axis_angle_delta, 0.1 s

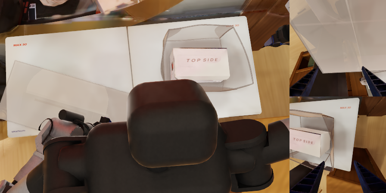R 344 -467 260, 11 29 -95, 8 -96 -28, 67. L 68 169 15, -11 -40 -91, 92 -38 6, 102. Camera 40 23 1239, 16 -1 -99, -9 -100 0

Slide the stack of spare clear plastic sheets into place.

right position: 0.0 0.0 0.0; gripper: 6.8
left position: 1.6 -0.9 0.0; rotation: 0.03 -0.25 0.97 2.0; gripper: 10.1
